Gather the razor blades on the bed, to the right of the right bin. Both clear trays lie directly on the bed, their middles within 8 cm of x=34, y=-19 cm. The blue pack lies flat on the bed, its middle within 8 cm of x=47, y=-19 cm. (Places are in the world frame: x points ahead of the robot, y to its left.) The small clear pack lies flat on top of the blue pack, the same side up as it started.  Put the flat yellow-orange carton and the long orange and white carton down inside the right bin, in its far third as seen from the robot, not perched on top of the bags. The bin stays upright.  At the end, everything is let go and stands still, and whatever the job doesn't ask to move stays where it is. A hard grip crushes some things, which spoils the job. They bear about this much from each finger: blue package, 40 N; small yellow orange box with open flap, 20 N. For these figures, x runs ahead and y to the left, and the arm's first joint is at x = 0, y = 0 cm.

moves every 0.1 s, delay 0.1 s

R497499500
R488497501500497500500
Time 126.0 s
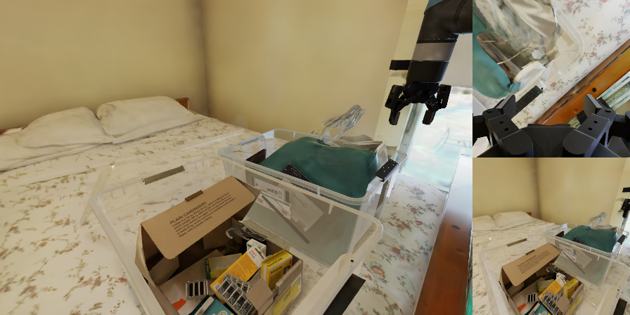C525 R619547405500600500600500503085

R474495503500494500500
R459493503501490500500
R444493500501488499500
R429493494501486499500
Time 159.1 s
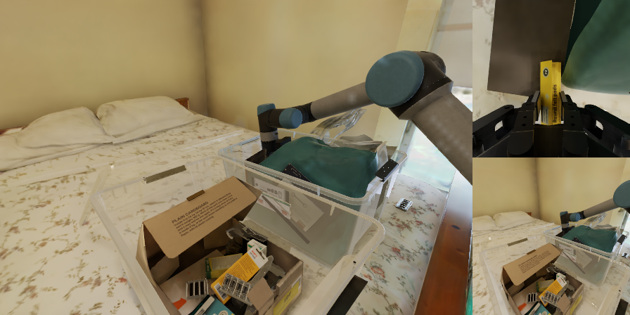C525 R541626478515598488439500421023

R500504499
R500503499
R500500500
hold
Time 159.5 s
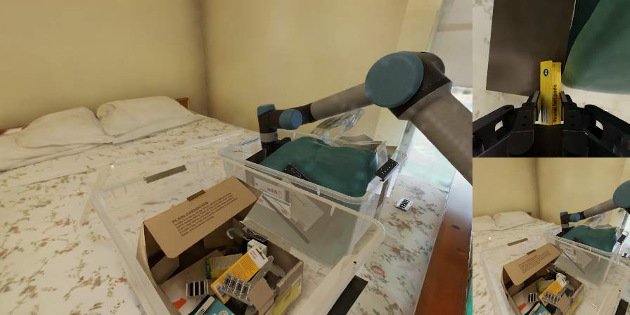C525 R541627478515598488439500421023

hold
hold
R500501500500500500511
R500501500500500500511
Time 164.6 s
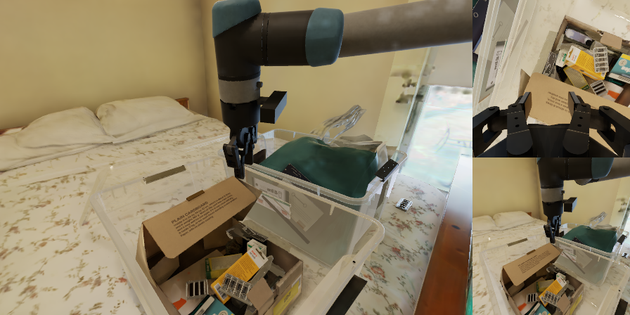C525 R505560360504598517464517408047

R511502433502495504500
R506501470501498502500
R502501492
hold
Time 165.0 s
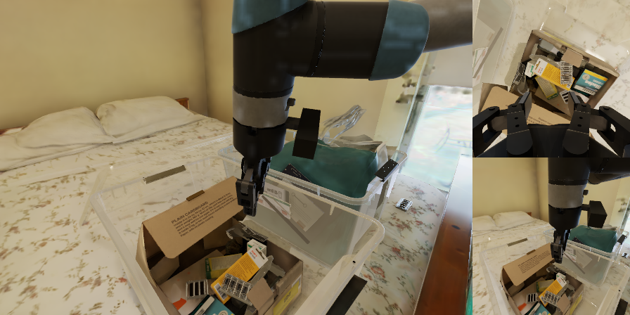C525 R509560337498598520468518407047

hold
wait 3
R491530499500500499500
R477597497501501496500
R473658494502502494500
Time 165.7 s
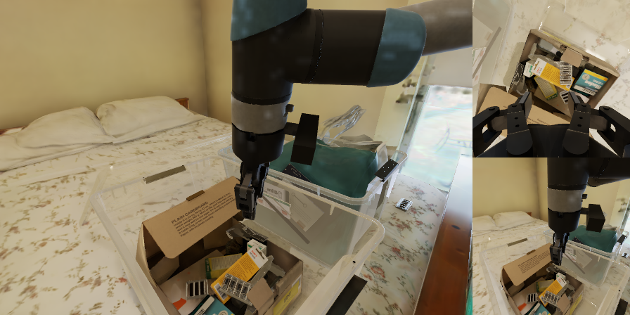C525 R507567336499598520468518407047

R485620495501502495500
R497583496501501496500
R500533498
R500526499
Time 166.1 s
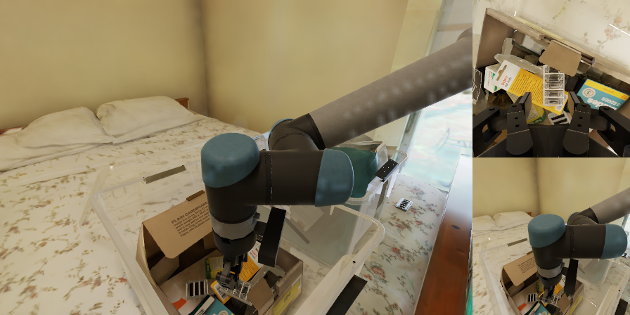C525 R501603335504598521467521408047

R501503500
R501503500
R500503500
R500502500
hold
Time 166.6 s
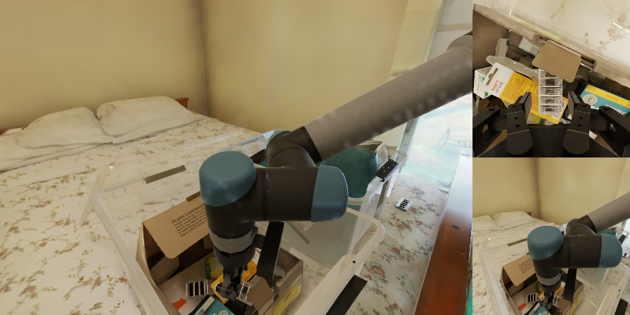C525 R501609335505597522468522408047

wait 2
R500506502499500499500
R500512503498501497500
R500516504498501496500
R500516504499501496500
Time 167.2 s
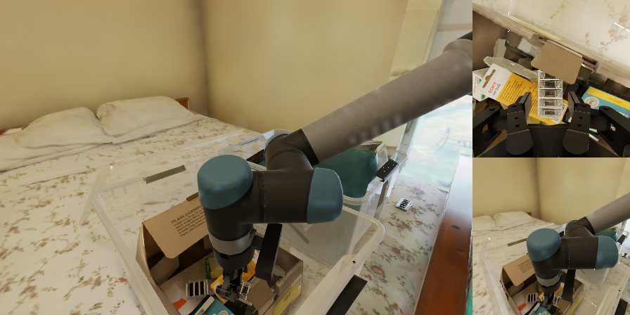C525 R502612335508598520468522408047

R500513503
R500510503
R500508502
R500509503
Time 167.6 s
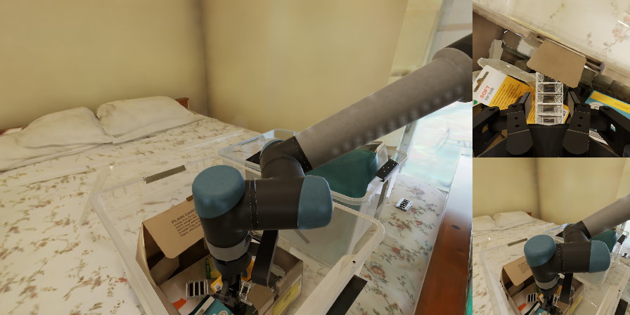C525 R502616336510597520468522408047

R500506502500500500460
R501503502500500500460
R501501501500500500460
R501501501500500500466
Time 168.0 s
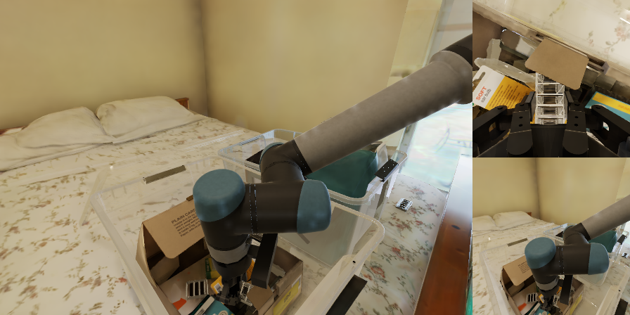C525 R502618336510598520468522408035

R500501501500500500465
R500501501500500500465
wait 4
R499494502
R498487504
